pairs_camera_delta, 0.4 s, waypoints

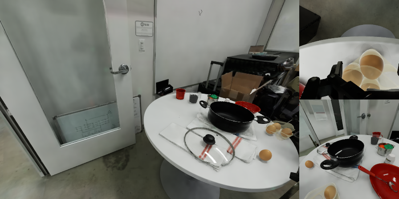R 807 174 678, -14 75 65, -45 54 -71, 84. Camera 516, 1 -89 -46

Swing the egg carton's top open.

position x=+0 y=+6 z=+13 rotation rx=+1.5 ry=-0.4 rz=-1.4 grip=+1
